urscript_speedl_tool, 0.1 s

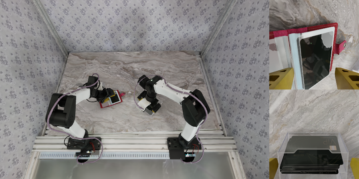R 87 883 391, -9 99 -10, -72 0 69, 92. L -165 921 472, 57 79 23, 73 -62 29, 50. Camera 955, 0 87 50, 100 0 0

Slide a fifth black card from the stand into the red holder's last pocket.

speedl(in_tool([-0.010, -0.004, 0.010, 0.00, 0.00, 0.00]), a=5) # right
rq_move(0) # right
speedl(in_tool([0.003, 0.017, 0.010, 0.00, 0.00, 0.00]), a=5) # left
rq_move(118) # left
